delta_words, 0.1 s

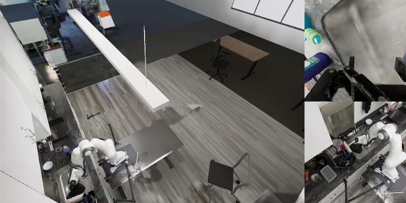R -1002 2172 794, -33 73 60, -1 63 -77, 68. Camera 2381, 0 72 69, 100 0 0

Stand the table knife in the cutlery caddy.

R right 12 up 1 near 30 tipnear 4 ccw 12 tipright 8 open 1
